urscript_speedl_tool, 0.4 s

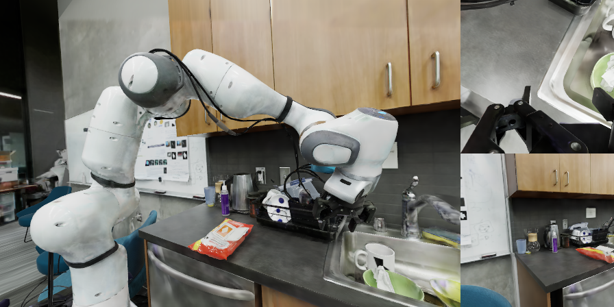R 292 242 529, -2 88 48, 99 9 -13, 78. Camera 524, 0 2 100, 100 6 0

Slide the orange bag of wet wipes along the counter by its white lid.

speedl(in_tool([-0.001, -0.011, -0.007, 0.00, 0.01, 0.00]), a=5)
rq_move(30)
